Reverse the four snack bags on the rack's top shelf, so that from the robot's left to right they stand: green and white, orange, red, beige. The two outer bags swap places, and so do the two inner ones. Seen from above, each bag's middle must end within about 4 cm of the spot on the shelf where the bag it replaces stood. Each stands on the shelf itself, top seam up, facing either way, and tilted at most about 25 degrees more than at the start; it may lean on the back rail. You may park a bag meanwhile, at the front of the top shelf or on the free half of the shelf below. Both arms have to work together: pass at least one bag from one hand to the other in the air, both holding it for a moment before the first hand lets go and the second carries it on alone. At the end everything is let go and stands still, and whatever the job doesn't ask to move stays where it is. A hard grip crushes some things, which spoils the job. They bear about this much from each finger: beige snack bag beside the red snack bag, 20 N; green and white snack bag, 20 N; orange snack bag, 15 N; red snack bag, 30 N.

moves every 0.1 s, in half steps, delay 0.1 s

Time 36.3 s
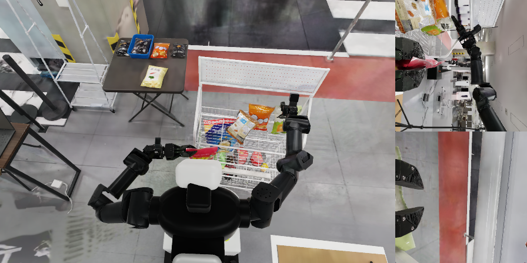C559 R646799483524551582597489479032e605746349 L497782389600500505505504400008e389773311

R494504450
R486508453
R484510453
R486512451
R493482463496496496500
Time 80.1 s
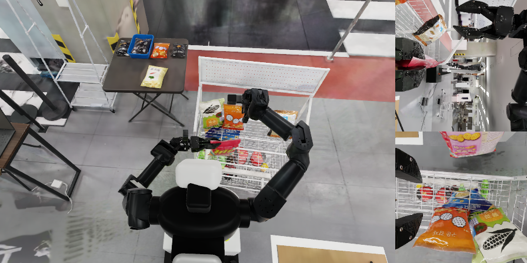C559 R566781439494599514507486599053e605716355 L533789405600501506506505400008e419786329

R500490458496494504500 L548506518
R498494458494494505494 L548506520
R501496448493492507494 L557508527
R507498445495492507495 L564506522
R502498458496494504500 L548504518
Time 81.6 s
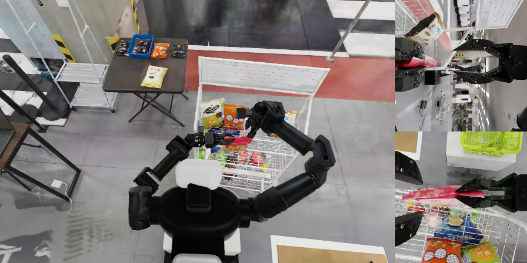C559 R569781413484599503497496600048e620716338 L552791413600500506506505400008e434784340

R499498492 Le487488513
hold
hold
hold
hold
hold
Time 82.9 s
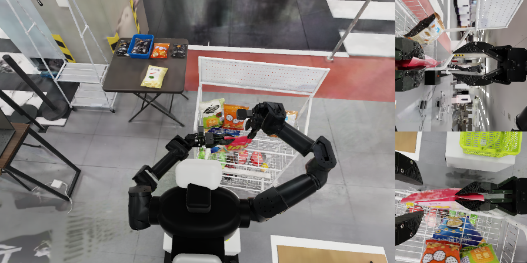C559 R569782412482598503496496600045e621717337 L552791413600500506506505400008e433782341

R500526500500500500491
R496526502500500500492
R496530498498500500494
R498518500
R498516500500500500493
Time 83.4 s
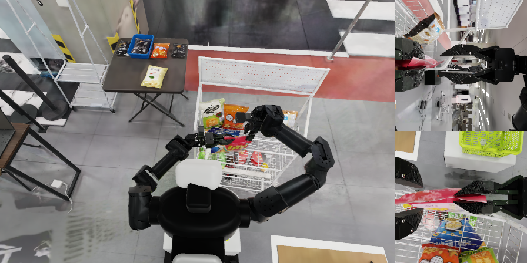C559 R568789411482598502496497600036e621719338 L552791413600500506506505400008e433782341

R498516502500500500494
R498518500500500500495
R498518500
R498518500
R498516500
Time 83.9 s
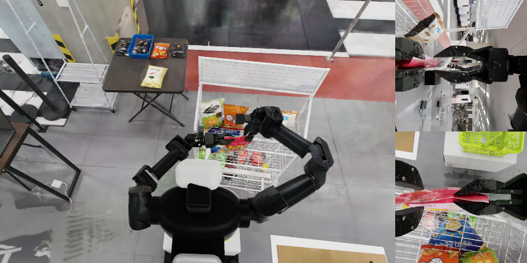C559 R568792411482598502496497600030e621720338 L552791413600500506506505400008e433782341

R498510500498500500494
R498504500500500500494
R500502500500500500488
R500502500500500500488
R500502500500500500488
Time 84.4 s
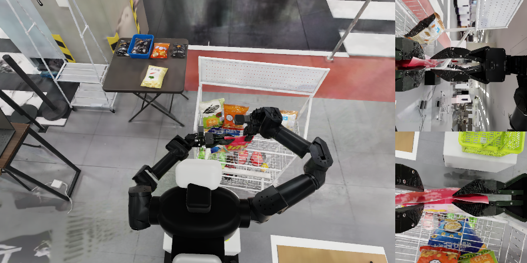C559 R567793411481598502496497600021e621721338 L552791413600500506506505400008e433782341

R502502502500502500490
R502502500500500500493
hold
hold
hold
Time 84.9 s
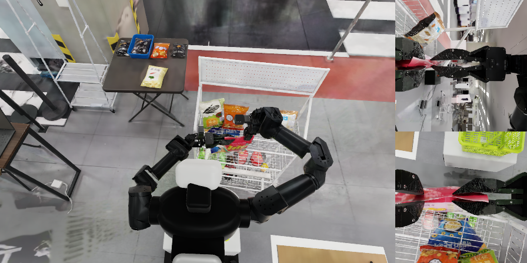C559 R567794412481598502496497600011e621721338 L552791412600500506506505400008e433782341

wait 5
L498500502500500498519
L496500502500500500519
L496502500500500500540
R498498502 L498502496500500500533
R498498504 L471502493500502500522
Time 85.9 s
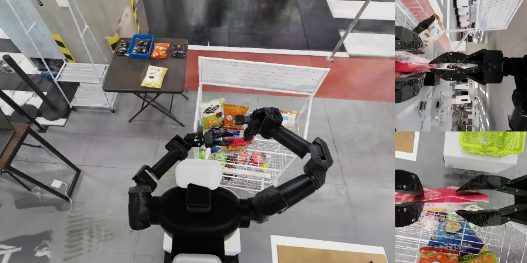C559 R568794411482598501496498600011e621721338 L551791414600500507507506400039e432782341

R498498504 L441504489500502500508e449496489
R498498504 L447508495
R526496516500506500500 L455508488
R553494527500510500500 L450504480
R567492532502512500500 L436506486
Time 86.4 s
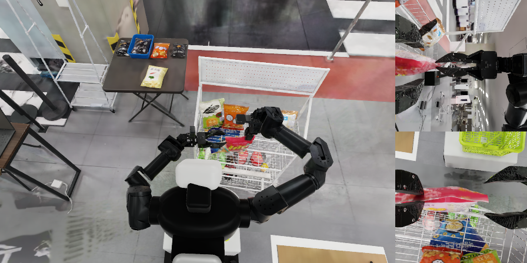C559 R569794412481598502497498600011e621721338 L540791413600499506506506400054e424781340

R546494522502508500500 L459504488
R546496520500508500500 L462500479
R556494525500510502500 L453496468
R569494532500514500500 L441498469
R546496520500510500500 L464500477
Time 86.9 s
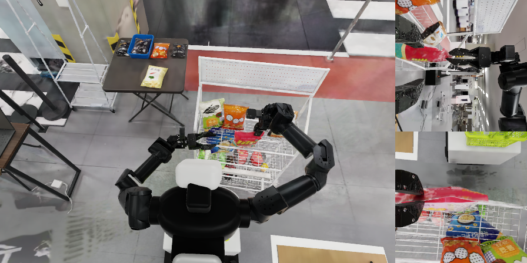C559 R583793419481598504505497600011e622721336 L527790410600499507507506400054e413780335

R542496522502508500500 L465496471e471502468
R553496529502508500500 L456490458e460498459
R567496536500512500500 L444492457498502500500
R538498523500508500500 L469500471
R533500527500508500500 L469498469
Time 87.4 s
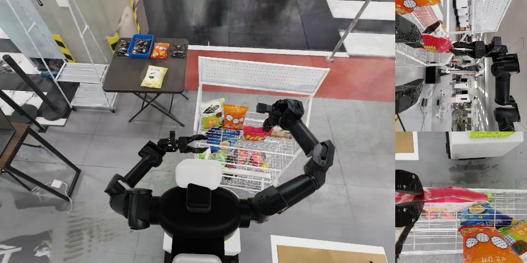C559 R598792426482598506515496599011e620721339 L513787403600499507507506400054e401778326

R538502541500510500500 L456490456
R548504546500514500500 L446490457
R534510549500512500500e464518541 L448492454496502502500
R521514554500510500500e452520550 L446490453
R509516555500510502500 L446490455e458472454
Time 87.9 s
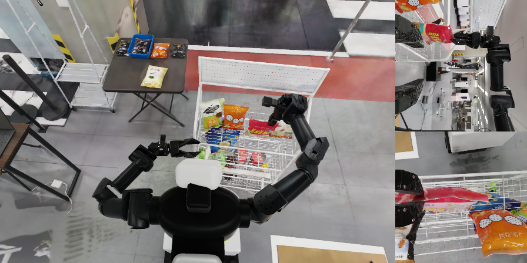C559 R607793437483598508523496597011e613723347 L501783394600500506506505400054e391772318

R512520539500508500500 L471498470e481490470
R510526525 L495504486
R511524531504504498531 L503504492
R512518541508502495531 L503504494
R512514543517502492536 L503504494
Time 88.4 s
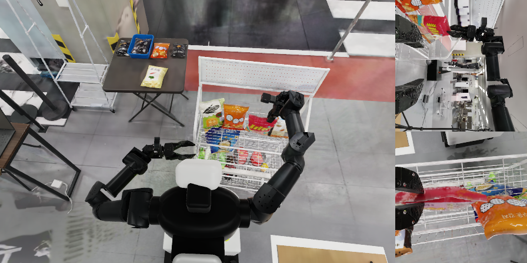C559 R608798448484598511527493596024e603726356 L496782390600500506506505400054e386769313

R514514541527502490522 L501504492
R511512535531500489512 L501504494
R501510538533498491500 L502504496
R501504538531496491500
R507504532529498491500
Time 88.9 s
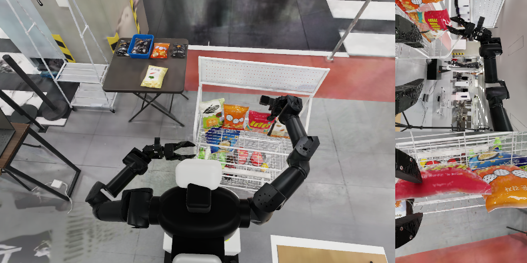C559 R612799460493592539527464590052e609728351 L496782390600500506506504400054e386769313

R504478504516498495512
R502454474502498498512
R500452480502500500509
R493464466
R487474443
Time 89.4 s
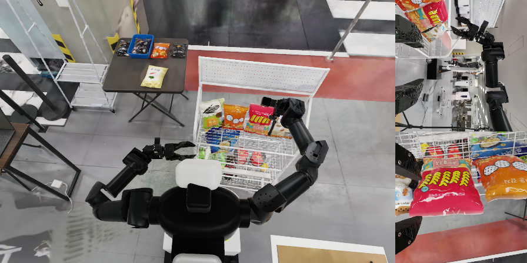C559 R614792459496588548525454585063e617726343 L496782390600500505505504400054e386769313

R486474437
R484484459
R485488465e516504473
R489488465e515504471
R493490466
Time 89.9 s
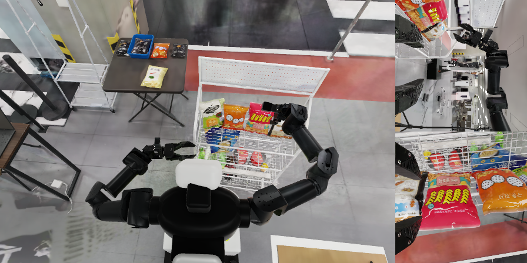C559 R612787447496588548525454585064e624725332 L496782390600500505505504400054e386769313

R492494473
R492496477
R494496480
R497498484
R497498486
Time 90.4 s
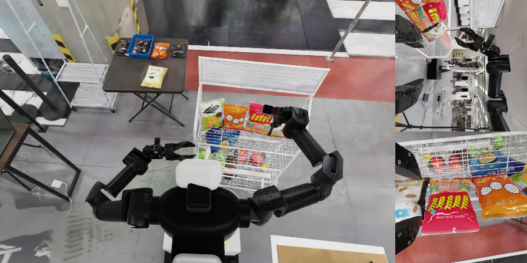C559 R611785441495588548525454585064e627724326 L496782389600500505505504400054e386769313

R497498486
R497498486
R497498490
R497500494
hold
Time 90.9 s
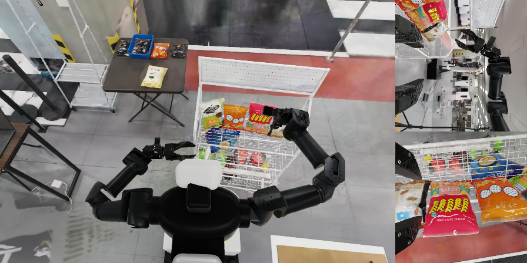C559 R610784438495588548525454586064e628723324 L496782389600500505505504400054e386769313

hold
hold
hold
hold
hold
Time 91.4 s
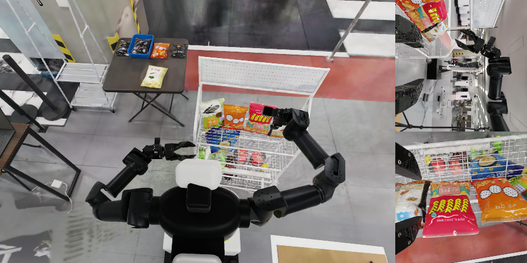C559 R610784438495588548525454586064e628723324 L496782389600500505505504400054e386769313

hold
hold
hold
hold
hold
